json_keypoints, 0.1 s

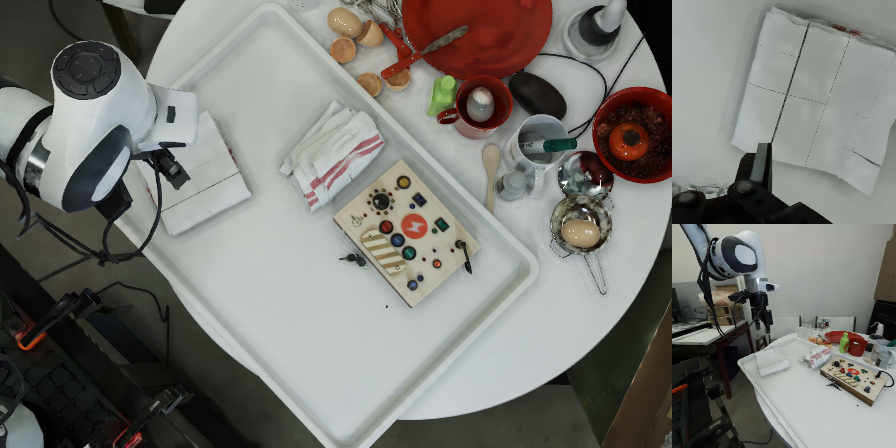R 445 129 195, -3 0 -100, 4 100 0, 88. Camera 417 -254 1312, 12 12 -99, 70 -72 0
{"arm": {"points": [448.2, 128.8, 314.9, 443.2, 75.3, 194.8, 447.2, 183.0, 195.0]}}

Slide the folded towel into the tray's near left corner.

{"arm": {"points": [441.7, 127.5, 321.6, 438.5, 73.4, 201.7, 442.3, 181.2, 201.5]}}
